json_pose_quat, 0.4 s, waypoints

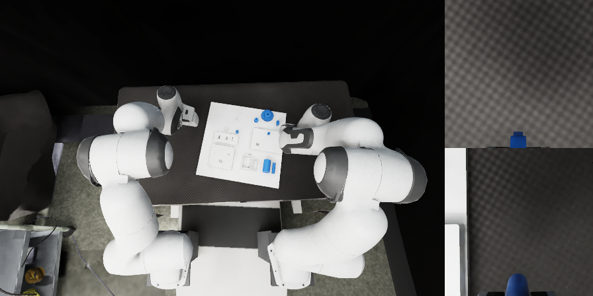R 462 -315 81, 1 -1 -100, -19 -98 1, 16. L 551 243 59, 0 2 -100, -16 -99 -2, 9. Camera 48 29 1173, 32 0 -95, 0 -100 0
{"right": {"position": [0.462, -0.315, 0.081], "rotation": [0.003, 0.995, -0.096, 0.005], "gripper": 0.016}, "left": {"position": [0.551, 0.243, 0.059], "rotation": [0.010, -0.997, 0.082, 0.000], "gripper": 0.009}}

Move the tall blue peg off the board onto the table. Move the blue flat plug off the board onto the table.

{"right": {"position": [0.454, -0.375, 0.086], "rotation": [-0.004, 0.996, -0.088, 0.002], "gripper": 0.000}, "left": {"position": [0.529, 0.287, 0.061], "rotation": [0.000, -0.996, 0.092, 0.000], "gripper": 0.000}}
